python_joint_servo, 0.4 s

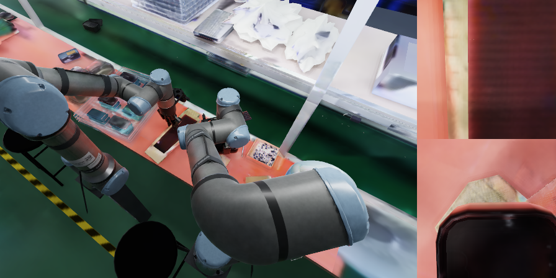R joints -46 -86 -128 -56 90 -85, 378 -127 107, 0 0 -100, 78 62 0, 69. L joints -91 -88 -134 -48 90 2, 372 163 67, 0 0 -100, -7 -100 0, 27. Camera -85 -344 944, 46 29 -84, 53 -85 -1
right.servo_j([-0.806, -1.508, -2.236, -0.970, 1.569, -1.483])
right.gripper.move(0.069)
left.servo_j([-1.592, -1.535, -2.343, -0.833, 1.572, 0.041])
left.gripper.move(0.027)

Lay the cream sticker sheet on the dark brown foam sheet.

right.servo_j([-0.817, -1.483, -2.229, -1.002, 1.569, -1.493])
right.gripper.move(0.029)
left.gripper.move(0.028)
